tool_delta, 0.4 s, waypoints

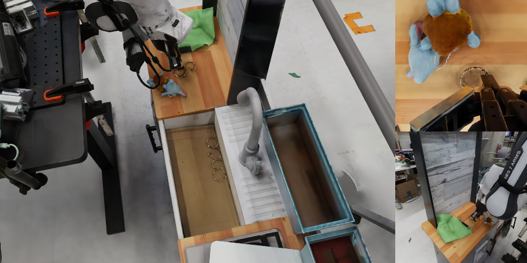R -62 759 602, 22 97 5, -24 0 97, 5. Camera 941, -1 89 45, 100 1 0

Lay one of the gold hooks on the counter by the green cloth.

R494502505501497503497
